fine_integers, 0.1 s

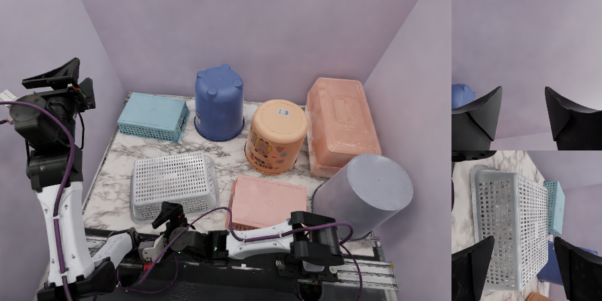R 91 181 169, 43 83 -35, 50 11 86, 82. L 307 367 542, 94 31 12, -11 -3 99, 61. Camera -137 -14 939, 54 3 -84, 8 -100 2
9075,18054,16939,10825,23051,17652,8239,30705,36746,54152,9661,13361,14993,6138

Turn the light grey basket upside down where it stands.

7932,15333,21247,11289,23291,16538,8206,30706,36746,54153,9657,13366,14985,6174
